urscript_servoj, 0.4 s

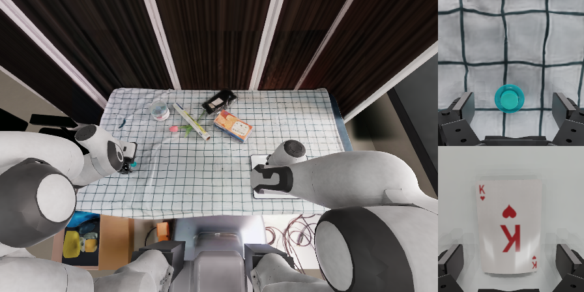R joints -1 14 -1 -154 1 167 42, 407 -260 26, -1 0 -100, -100 -3 1, 80. L joints 11 20 9 -141 -9 160 72, 442 422 30, 0 -1 -100, -100 -3 0, 68. Camera 186 -22 865, 40 1 -92, 3 -100 0
servoj([-0.0096, 0.2393, -0.0094, -2.6796, 0.0095, 2.9123, 0.7261]) # right
rq_move(15) # right
servoj([0.1858, 0.3417, 0.1604, -2.4632, -0.1632, 2.7937, 1.2480]) # left
rq_move(51) # left

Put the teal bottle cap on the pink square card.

servoj([-0.0092, 0.2352, -0.0099, -2.6809, 0.0096, 2.9136, 0.7272]) # right
servoj([0.1808, 0.3706, 0.1608, -2.4443, -0.1626, 2.8024, 1.2407]) # left
